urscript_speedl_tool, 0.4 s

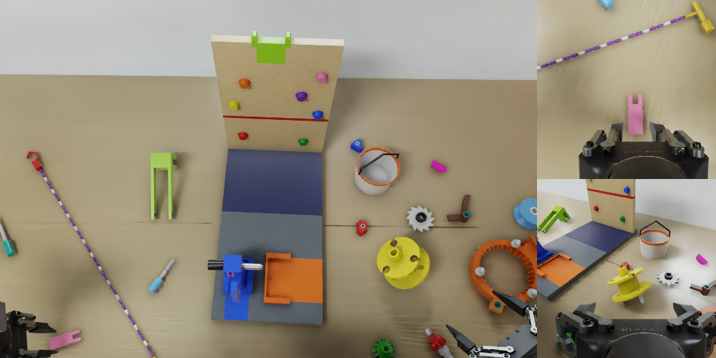R 338 775 143, -44 58 69, 85 2 53, 103. L -409 895 102, 25 97 7, 30 0 -95, 38. Camera 913, 0 90 45, 100 0 0

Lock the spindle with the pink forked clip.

speedl(in_tool([0.000, 0.000, 0.000, 0.00, 0.00, 0.00]), a=5) # right
rq_move(0) # right
speedl(in_tool([-0.003, -0.003, 0.015, 0.00, 0.00, 0.00]), a=5) # left
rq_move(161) # left
